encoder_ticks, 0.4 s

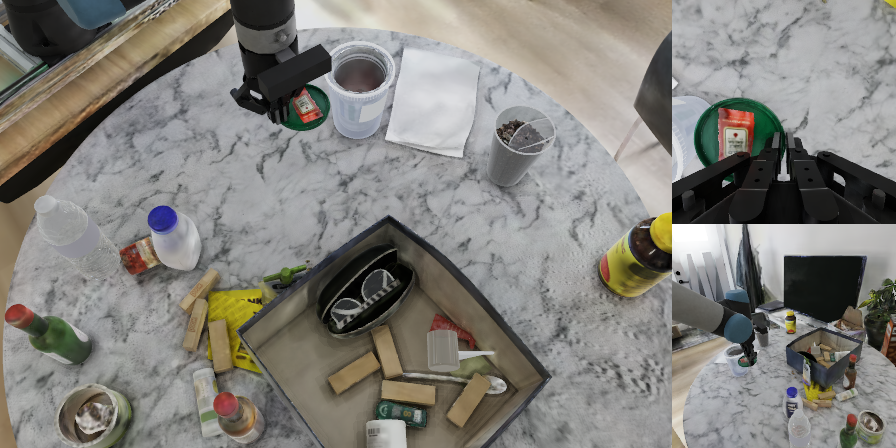R joints -186 -80 122 -131 -90 9, 477 86 159, -1 0 -100, -26 -97 0, 4. Camera 887 -253 819, -30 34 -89, 75 66 0
-65,1139,3432,553,1023,2154,4

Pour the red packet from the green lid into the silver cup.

-54,1112,3410,600,1023,2165,0
